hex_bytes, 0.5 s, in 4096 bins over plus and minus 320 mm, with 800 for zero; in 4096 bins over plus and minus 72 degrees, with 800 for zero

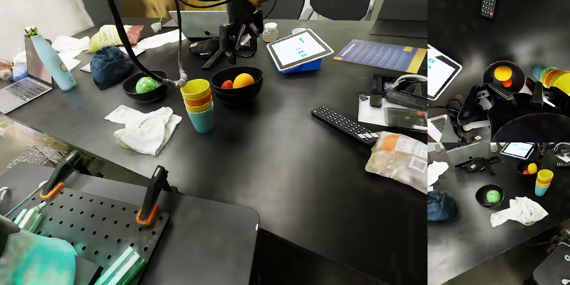R 51 272 601, 0 100 -2, -72 -2 -70, 85. Camera 425, -9 71 70, 99 13 0

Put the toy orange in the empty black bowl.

8007FA7FE8007FC7FB000
